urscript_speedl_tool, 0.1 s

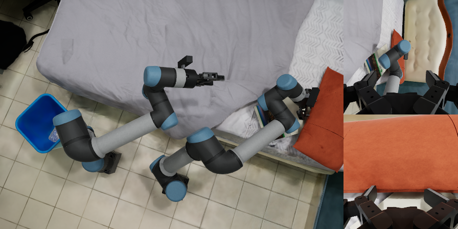R 721 1263 223, 72 61 -33, -42 0 -91, 85. L 187 990 293, 94 35 4, 35 -94 -5, 85. Camera 1804, 0 99 15, 100 0 0

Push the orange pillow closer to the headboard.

speedl(in_tool([0.025, 0.004, 0.032, 0.00, 0.00, 0.00]), a=5) # right
rq_move(0) # right
speedl(in_tool([0.000, 0.000, 0.000, 0.00, 0.00, 0.00]), a=5) # left
rq_move(0) # left
